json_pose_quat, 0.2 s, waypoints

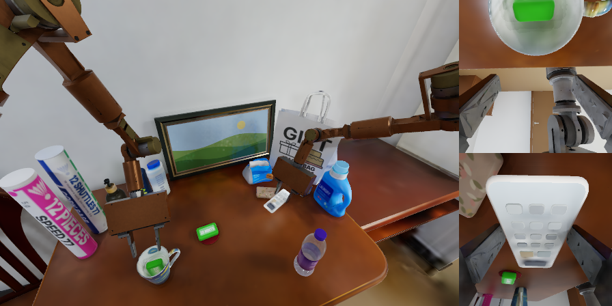R 593 -222 89, -20 26 -94, -79 -62 -1, 50. L 330 237 180, -60 -18 -78, 28 -96 0, 57. Base. Camera 71 2 716, 80 0 -61, 0 -100 0
{"right": {"position": [0.593, -0.222, 0.089], "rotation": [0.076, -0.887, 0.430, 0.149], "gripper": 0.050}, "left": {"position": [0.330, 0.237, 0.180], "rotation": [0.048, 0.934, 0.132, -0.328], "gripper": 0.057}, "base": [0.000, 0.000, 0.000]}

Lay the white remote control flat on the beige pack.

{"right": {"position": [0.633, -0.212, 0.069], "rotation": [0.125, -0.759, 0.624, 0.137], "gripper": 0.039}, "left": {"position": [0.331, 0.238, 0.179], "rotation": [0.047, 0.932, 0.133, -0.333], "gripper": 0.055}, "base": [0.000, 0.000, 0.001]}
